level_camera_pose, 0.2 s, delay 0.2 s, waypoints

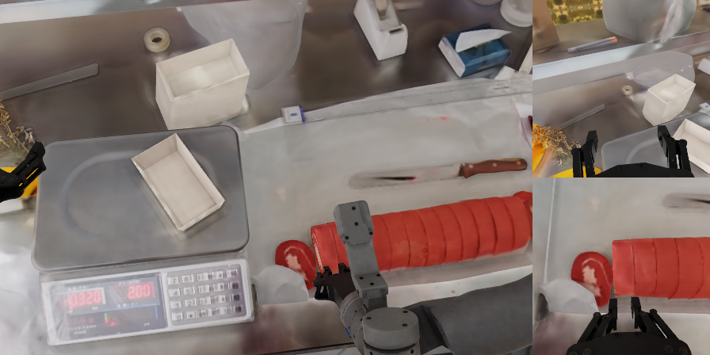R 106 784 215, -11 82 57, 98 0 19, 17. L -323 567 313, 15 27 95, 99 0 -16, 72. Camera 868, 0 90 43, 100 0 0
R526696304489582557598500519017 L419642328515527595599500484072

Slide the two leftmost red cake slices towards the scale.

R527704306490583555598500519017
